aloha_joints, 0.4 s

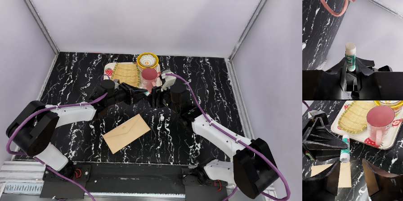R joints 33 73 42 10 -7 13, 316 -62 181, 71 61 -34, 56 -79 -25, 49. L joints -34 94 44 31 19 -105, 335 -21 174, 57 -77 -29, 45 -1 89, 19. Camera -128 -50 870, 52 -1 -86, 3 -100 2
[-0.592, 1.646, 0.776, 0.549, 0.333, -1.834, 0.21, 0.569, 1.277, 0.725, 0.183, -0.129, 0.232, 0.56]

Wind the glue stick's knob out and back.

[-0.594, 1.649, 0.774, 0.558, 0.326, -1.840, 0.00, 0.451, 1.321, 0.625, 0.335, -0.285, 1.391, 0.55]
